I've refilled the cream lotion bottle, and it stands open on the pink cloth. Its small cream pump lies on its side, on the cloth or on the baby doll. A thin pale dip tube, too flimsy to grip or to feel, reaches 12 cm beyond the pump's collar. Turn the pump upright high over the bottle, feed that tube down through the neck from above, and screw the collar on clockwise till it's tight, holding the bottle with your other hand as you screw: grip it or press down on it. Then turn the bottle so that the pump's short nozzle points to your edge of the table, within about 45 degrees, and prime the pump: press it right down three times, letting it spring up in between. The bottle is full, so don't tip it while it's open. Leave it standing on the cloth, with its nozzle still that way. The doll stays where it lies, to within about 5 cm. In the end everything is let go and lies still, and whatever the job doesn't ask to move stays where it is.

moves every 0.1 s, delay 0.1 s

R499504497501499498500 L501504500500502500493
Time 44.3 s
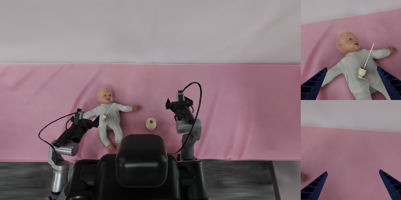C570 R541749345489557581599498514104e552744240 L403750317518557580598500478104e390723199

R499509494502498497500 L503509499500503499494
R497519487505497494500e517498461 L504516496499507499480
R496526482507496491500e522494446 L506520495498511499483
R492534475506494490500 L503523494497514500475
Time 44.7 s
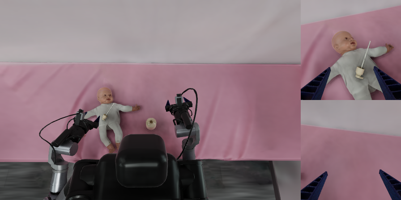C570 R541753342491551585598490517104e555744228 L405754316526556578595499469086e388722199

R491533474506493491500 L503524493496516502482
R490535472505493492500e510483452 L502529495496516503483
R489533472505493492500e510482458 L504532498496516503491
R485534470505492493500 L503534500496512503495
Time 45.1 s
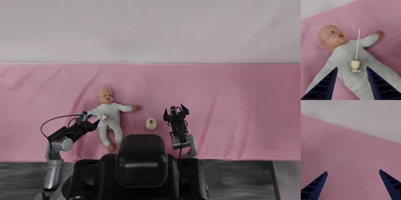C570 R539763334489544589595477523104e559739209 L407763314541560569586500449061e382717202

R485534469505492494500 L503534501497509502500
R482535465504492497500 L503525501498505501500
R479534464504491500500 L502516501
R475533463504491504500 L502507501
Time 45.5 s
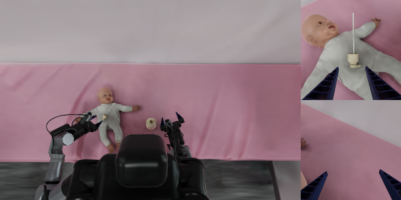C570 R531777320480534592589467532104e559732194 L408776315547564560578501438056e381719209

R473532462504491507500 L501502501
R470528463503490512500 L500500501
R469524466502490517500 Le495495502
R469517473502491519500 Le495495502
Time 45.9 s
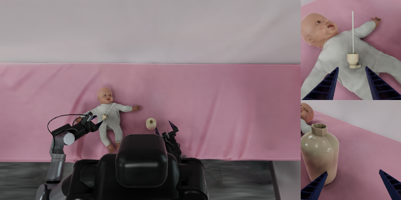C570 R521787307466525590588475541104e561728189 L408777315548564560578501438056e381720209

R469512478502492520500 L499502499
R477507485501494515500
R485505491500496510500
R493502497500499505500
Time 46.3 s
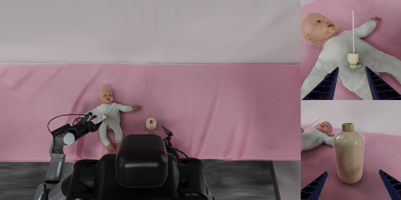C570 R509791298451511586587497550104e565730195 L408777315547564560578501438056e380719209

R498502499
hold
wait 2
R496501505500499500500 L502505501500501499500
R493501511 L504511503
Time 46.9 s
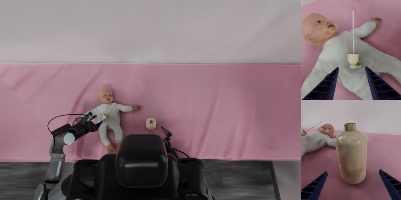C570 R507792297449509586586501551104e564732197 L408778315548564560578500437056e380720210

R488500520 L508516509502500498493
R484502525500499500500 L511519513503500498493
R484501524 L511518512501500499495
R487501520 L510514512
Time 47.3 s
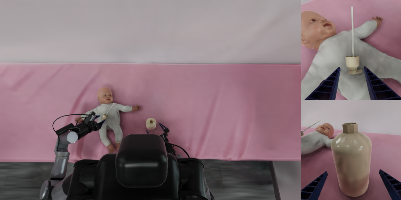C570 R502793305448509585586501552104e562735202 L412785319549562561577500437050e383724213

R490501514 L509509510
R493501510 L507506508e498500508
R496501505500499500460 L503503504500499499460e496497505
R498500502500499500460 L501501501500500499460
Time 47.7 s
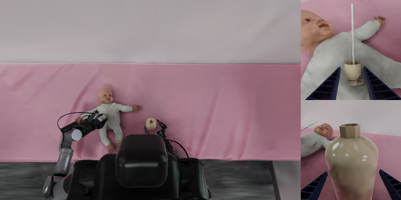C570 R498793311448509585585501552096e560738206 L415788322549562561578500437041e384726216

R499500500500499500460 L500500500500500500466
R500500499500500500460 L499500500500500500470
R500500499500500500460 L500499500500500500470
R500500500500500500460 L500500500500500500470
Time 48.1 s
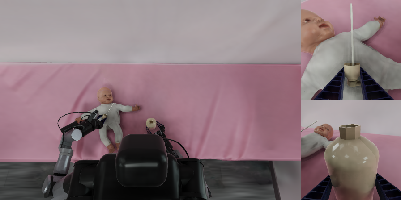C570 R498793311448509585585501552073e560738206 L415788322550561561578500437030e383725217

hold
hold
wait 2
L501498500
L501496500499499500490
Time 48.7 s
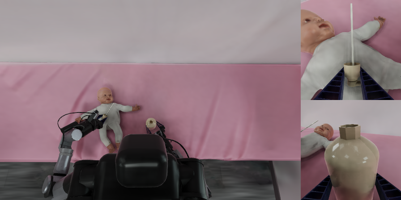C570 R498793311448509585585501552073e560738206 L415788322550561561578500437030e383725217

L504492499495498498490
L506488498492497496490
L511483500487494494490
L515480499482492492490
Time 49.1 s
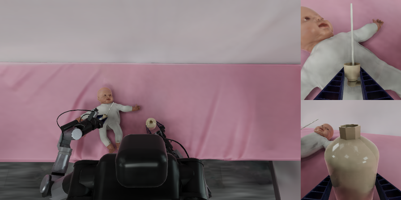C570 R498793311448509585585501552073e560738206 L417785321550565557581489442030e381723219

L521476499480492491490
L523475498478491490490
L527473497478491490490
L530473496478491491490
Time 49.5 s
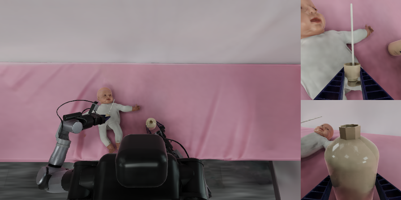C570 R498793311448509585585501552073e560738206 L425776319553574542584460464030e377720229

L534472496477491491490
L535471496477491491490
L536472496477490492490
L537473495476490493490
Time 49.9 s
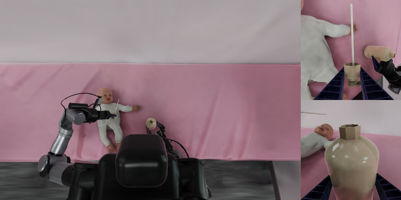C570 R498793311448509585585501552073e560738206 L439765316560577523580440496030e378718244

L540473494477490492490
L541474494477490492490
L541475493476490493490
L541475494476489494490
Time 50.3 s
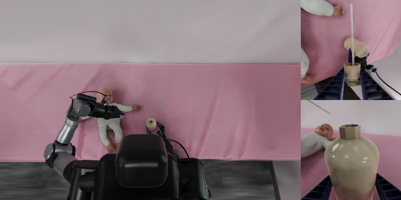C570 R498793311448509585585501552073e560738206 L456753313567574505569435532030e383718257

L542477494476488494490
L542478493476488494490
L540480493477488494490
L539482494477488494490
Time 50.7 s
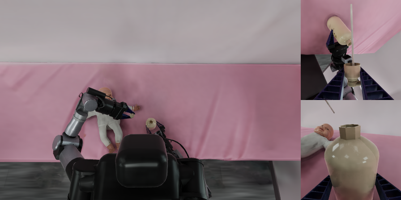C570 R498793311448509585585501552073e560738206 L474743310574567492553448567030e390719267

L538484494476487494490
L537486494476486494490
L533490494478487494490
L530492493480488494490
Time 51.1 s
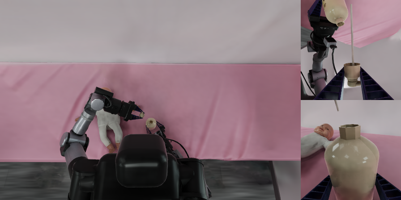C570 R498793311448509585585501552073e560738206 L490736308582555487533473591030e397722270

L525495494482489495490
L520497495484490496490
L513499497489493497490
L508500497494496498490
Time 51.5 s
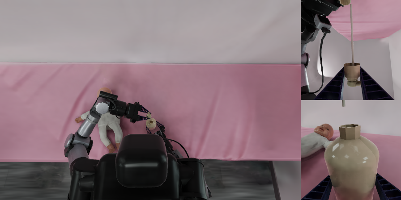C570 R498793311448509585585501552073e560738206 L499734307588546488517494598030e401726268

L504501499497498499490
L502501499
hold
hold
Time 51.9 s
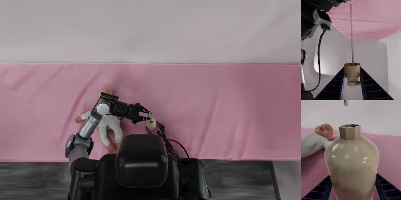C570 R498793311448509585585501552073e560738206 L501734307589544488514499599030e401728266

hold
L502502499500500501490
L504503498
L506506497501500501490
L506509497501500502490
L503516498
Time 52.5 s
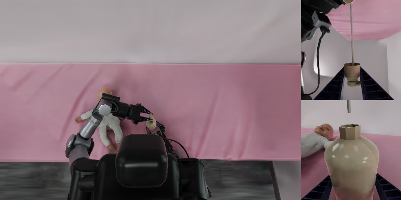C570 R498793311448509585585501552073e560738206 L503736306588545489513499599030e402728266

L501520499
L500530500
L500535500
L500539500
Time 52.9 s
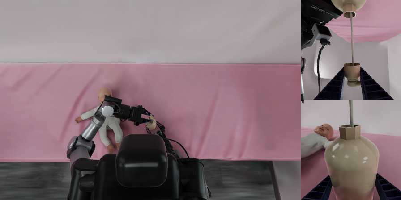C570 R498793311448509585585501552073e560738206 L504744306588546489514498599030e403730264

L500539501
L499536500
L499532500
L500521500
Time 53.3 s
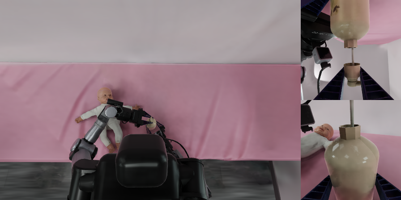C570 R498793311448509585585501552073e560738206 L504760306588546489514498599030e406734260

L500512500
L500505501
L500502500
hold
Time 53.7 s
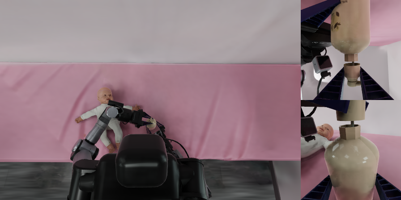C570 R498793311448509585585501552073e560738206 L504766306588546489513499599030e408735259

hold
L500501500500500500506
L499502499
L499505499
L499507500
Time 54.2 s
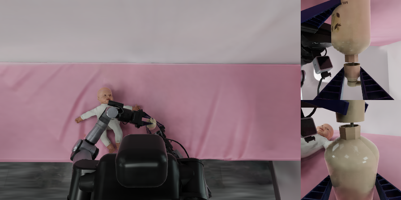C570 R498793311448509585585501552073e560738206 L503767306588546489513499599030e408735259

L500507500
L500507500
L500506500
L500505500
